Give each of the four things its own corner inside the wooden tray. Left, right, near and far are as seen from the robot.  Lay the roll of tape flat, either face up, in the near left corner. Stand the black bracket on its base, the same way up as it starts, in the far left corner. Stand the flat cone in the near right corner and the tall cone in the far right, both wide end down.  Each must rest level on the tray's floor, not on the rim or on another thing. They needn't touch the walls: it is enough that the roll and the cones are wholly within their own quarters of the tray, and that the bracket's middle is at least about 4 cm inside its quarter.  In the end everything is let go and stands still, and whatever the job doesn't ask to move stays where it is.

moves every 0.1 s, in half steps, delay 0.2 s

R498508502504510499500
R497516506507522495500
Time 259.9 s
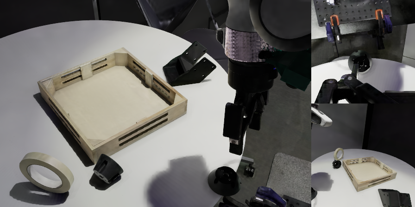C543 R540623356506596472444480420084e630530305

R494530511513542492500
R492542515520556488500
R491554521526572489500
R489562523528582488500
R489566523529590492500
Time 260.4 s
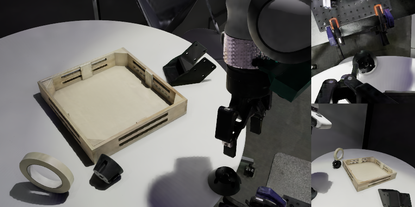C543 R539625357505597475432485428084e629530304

R489566523529594494500
R491562521527590497500
R491558521524586499500
R493548519520572501500
R494540517516558502500
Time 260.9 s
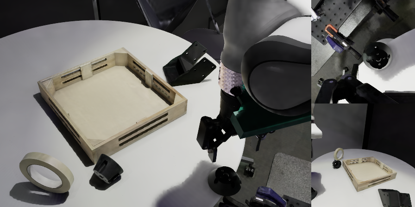C543 R537638361502600492403500476084e624529297

R496524512510538503500
R497514508506524503500
R497504506504514503500
R497502506502508502500
R497500506502506502500
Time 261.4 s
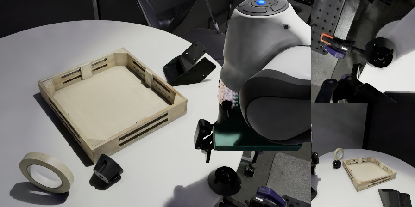C543 R537644362501600499400501503084e621529294

R497500506
R497502504
hold
hold
hold
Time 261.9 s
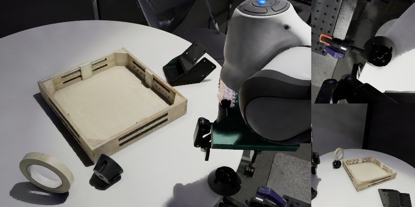C543 R536644363500600500400500507084e620529293

hold
hold
R502520498
R504542499
R506570497
R507588495
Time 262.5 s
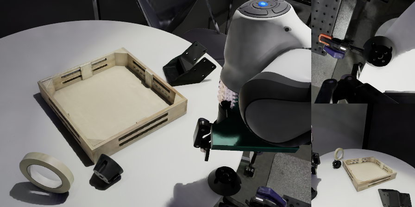C543 R536645363500600500400500507084e619529294

R505588495
R501578494
R497562496
R494548497
R494530497
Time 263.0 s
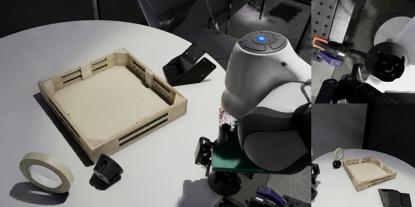C543 R538658363499600501400499508084e613525299

R496518497
R496508499
R496502499
R496500499
R496500499
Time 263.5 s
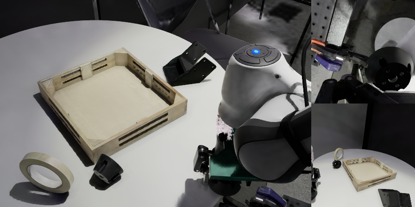C543 R538663363500600500400500508084e607523304

R496500499
R496500499
R496500499500498500460
R496500499500498500460
R496498499500498500460
R503498494498498498460
R505498495498498498460
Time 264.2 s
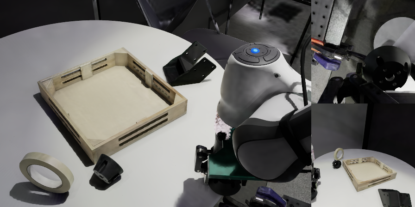C543 R537663363499600501400499507073e607523304

R505498495498498498460
R505498495
R505498495
R505498495
R505498495
R505498495
R503498496
R503498496
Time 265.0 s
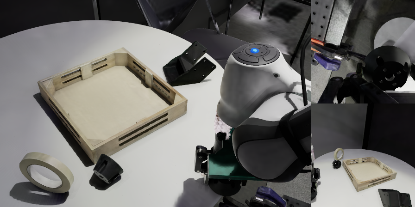C543 R537663363500600500400500507073e607523304

hold
hold
hold
hold
hold
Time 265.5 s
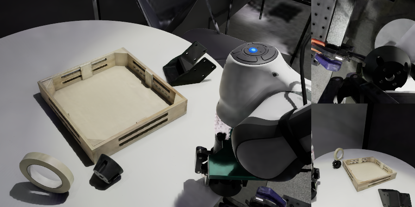C543 R537663362501600499400501507073e608523304

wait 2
R499478504
R499456506
R476432531502502502490
R454414558502504502490
R427422593502508502490
R409438621500510500490
R397458638498512498490
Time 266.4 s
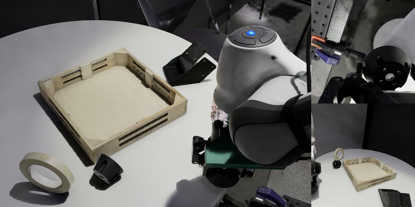C543 R533654365500600500400500506073e610524302

R386474644495514495490
R380486648495514495490
R375490651493514495490
R375492651493514495490
R375490653495514495490
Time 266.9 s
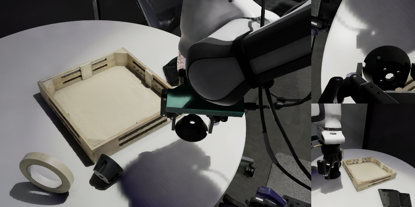C543 R516642386498600503401498510073e597522314

R375490655495516495490
R373492655497516496490
R394536633497516496490
R412582614496516497490
R447620578496512497490
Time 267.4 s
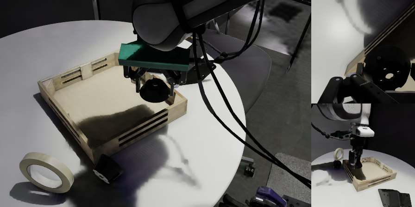C543 R496636410499600502401498516073e581524335

R469634550496510497490
R481620534500508498490
R487598522502508500490
R487574519502506500490
R490558517504506503490
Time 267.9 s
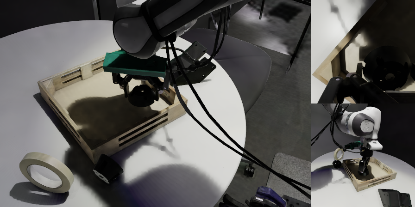C543 R490653419501600499402501519073e569532350

R490542517504506503490
R492532515504506503490
R492526513504506503490
R492522513504504501490
R492522513504504501490
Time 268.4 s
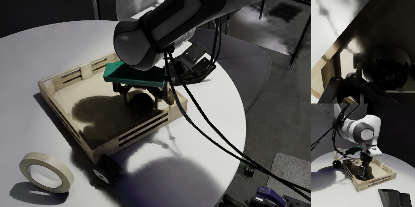C543 R489659420501600498402501520073e567534353

R492522513504506501490
R492520511502504502514
R495516507502504500511
R497508506500502500511
R497500504500500500506
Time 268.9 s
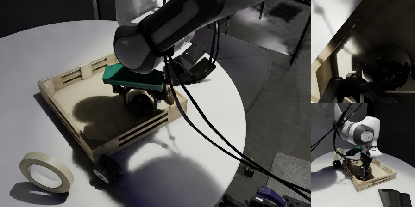C543 R489661421500600499402500521076e566535353

R498496502
R498496502
hold
hold
hold
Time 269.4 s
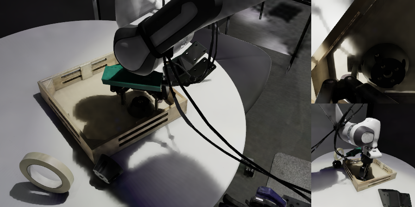C543 R488662422500600500402500522084e565535354

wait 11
R500474498
R500450498
R496410487508502499500
R491374475514502498500
R480354441525504493460
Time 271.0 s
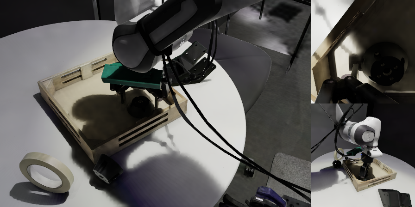C543 R488659422501600500402501521084e566535353

R473348414536506491460
R466358391542506489463
R464372378544508490473
R463412364546508490483
R460444358546508490492
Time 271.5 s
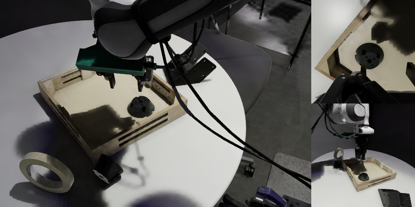C543 R480635411506599516402502521057e571528341

R455476353545508492500
R451494350545508492500
R447500352545508494500
R439504355545506494500
R428506357543506494500
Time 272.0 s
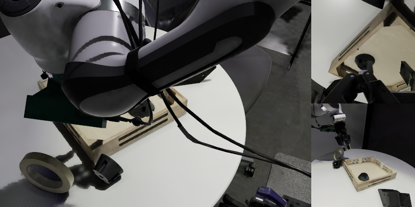C543 R470624383514589543403504523044e571526329

R418510360543506494500
R413530363543506494500
R411550365543506494500
R415574378543506494500
R420590391541506493500
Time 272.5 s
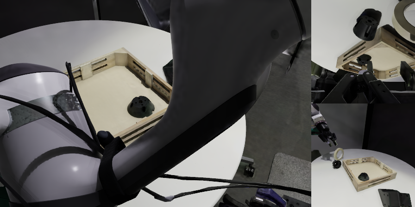C543 R460624354519572567403503525044e557532324

R439586442537506495500
R459578491531506496500
R474550517520506499500
R481524520510506501500
R485504510503504504500
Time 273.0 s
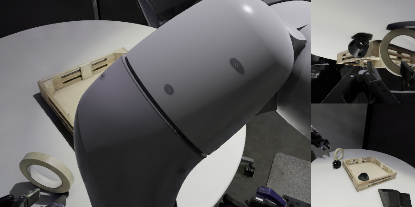C543 R452638339524552582404502526044e537548316

R486496498
R489496494
R493500493
R495502495
R496504497
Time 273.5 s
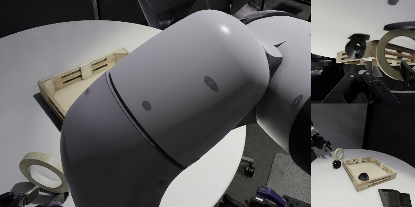C543 R450639342526550583404501529044e534552316

R498504500
R498504502
R498504502
hold
hold
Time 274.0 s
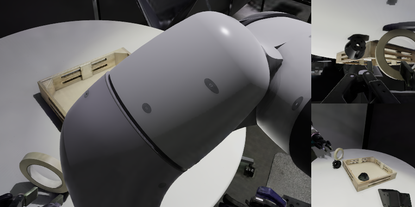C543 R450639341525550583404500529044e533552315

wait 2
R504510517
R510518532
R516530550
R522540565
R526540566
R527536558
R525526544
R522518531
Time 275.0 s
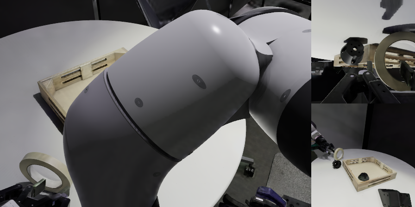C543 R451645350526549583405500530044e533552318

R520508519
R517502510
R515496506
R514494504
R514494504
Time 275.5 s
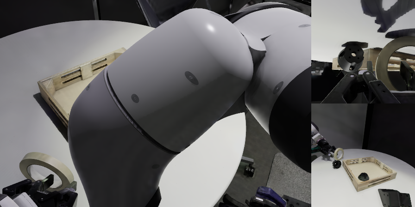C543 R452649355526549583405501530044e533552320

R513494506
R511494506500500500460
R508496503500500500460
R504500501500500500460
R500502498500500500469
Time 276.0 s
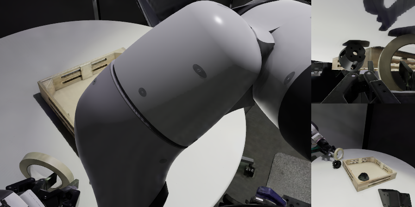C543 R454648355525550583404500529037e535550321

R498504498500500500478
R498502500500500500480
R496500499500502500480
R496500499500502500481
hold
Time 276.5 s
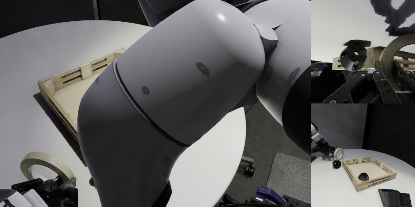C543 R454648355525550583404500529020e535550321

hold
hold
hold
hold
hold
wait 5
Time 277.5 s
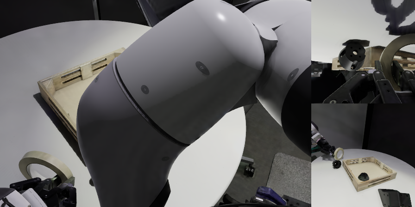C543 R454648355525550583404500529020e535550321

hold
hold
R503498496
R503498496
hold
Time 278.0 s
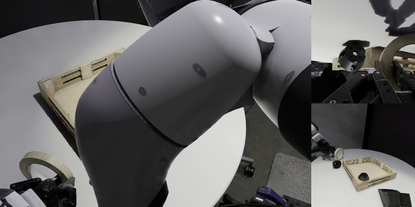C543 R454648355525550583404500529020e535550321

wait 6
R500476502498498498490
R501454504495496495490
R504418515483490480490
R508388527472484468490
R514368550456474452490
R519362567447466443490
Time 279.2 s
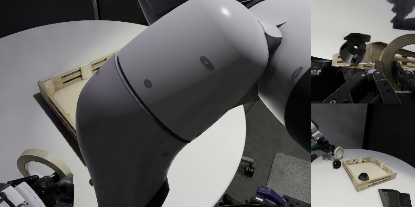C543 R453643355527551582404507527020e537548321

R525374584438460437490
R528388594436454437490
R530426609433450439490
R528458621431448440490
R527486631430446446490
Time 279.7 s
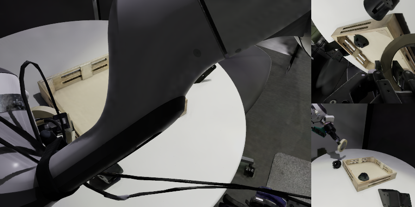C543 R456620368533567567412547497020e547539328

R522502638430444450490
R518510642427440456490
R514516641427440458490
R507542632424438464490
R502566623424438466490
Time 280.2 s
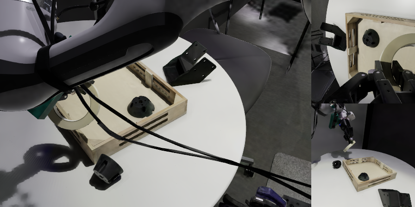C543 R464615393541579546443561446020e550539338

R502596607424438468490
R501612597423438470490
R495630566425438476490
R491638539424440480490
R486632512441456486490
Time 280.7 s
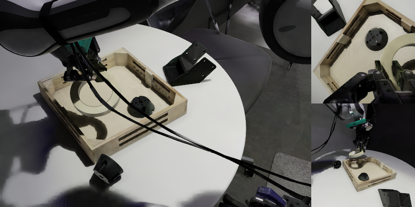C543 R468627413547586522485532407020e545549352

R484622498459470493490
R483598492476484497490
R485576492488492500490
R486554498496496503490
R487542504
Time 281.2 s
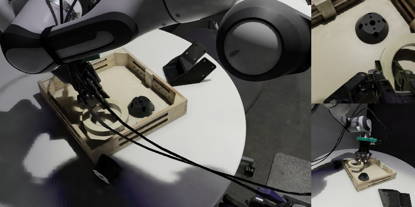C543 R468649414551586507510502401020e538563361

R489526507
R491516509
R493510509
R495508509
R495508509
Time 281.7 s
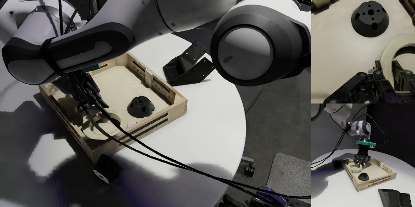C543 R467656412552586505512498401020e537566362

R495508509
R497508510
R501506508
R503506506502502500519
R505504505502502500519
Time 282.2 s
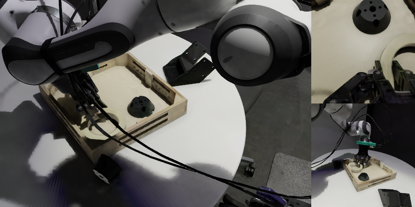C543 R466657413550586505512499401020e537566362

R504502503502500500519
R502500500502500500511
hold
R502496498
R502496498
